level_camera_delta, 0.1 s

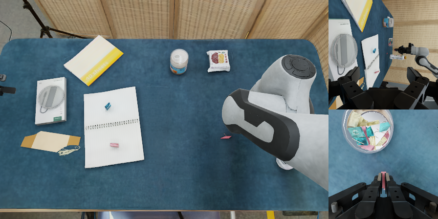R 266 723 255, -2 100 0, 59 1 -81, 5. L -525 667 357, 97 26 0, 26 -97 0, 85. Camera 824, -1 93 37, 100 1 0

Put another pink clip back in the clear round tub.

R538474542499508498495 L500500500500500500499
